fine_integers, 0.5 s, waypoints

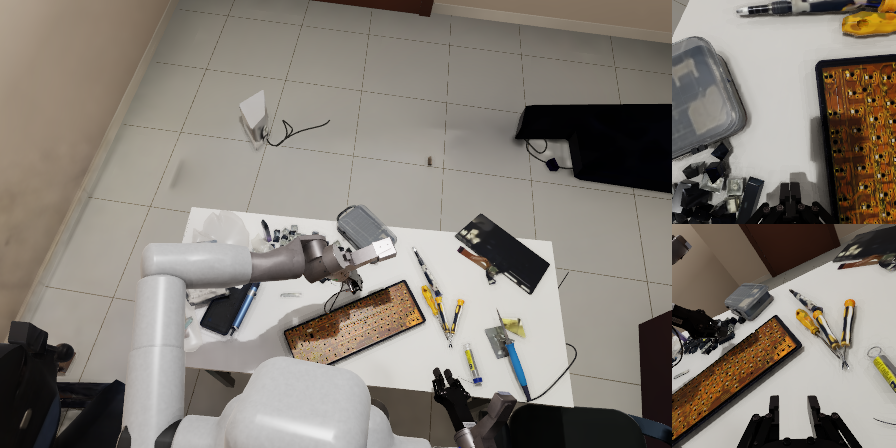R 217 -290 80, 89 30 -34, 9 -86 -51, 26. L 444 -76 45, 19 -37 -91, -91 -42 -2, 0. Camera 1 -36 1215, 46 3 -89, 10 -100 2
21685,-28952,8005,-22139,2785,-14103,2634,44438,-7598,4496,24207,-15623,5440,0

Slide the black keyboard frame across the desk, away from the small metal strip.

20622,-26935,8265,-21213,3774,-13904,2646,45129,-11225,4342,24063,-14623,6389,0
